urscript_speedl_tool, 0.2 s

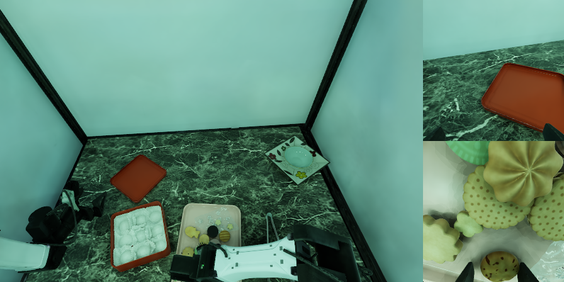R -20 793 117, 0 100 0, 93 0 36, 42. L -459 703 390, 19 22 96, 98 1 -20, 94. Camera 813, -3 74 67, 100 3 0

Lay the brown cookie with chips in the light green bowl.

speedl(in_tool([-0.002, 0.002, 0.006, 0.00, 0.00, 0.00]), a=5) # right
rq_move(143) # right
speedl(in_tool([0.000, 0.000, 0.000, 0.00, 0.00, 0.00]), a=5) # left
rq_move(0) # left
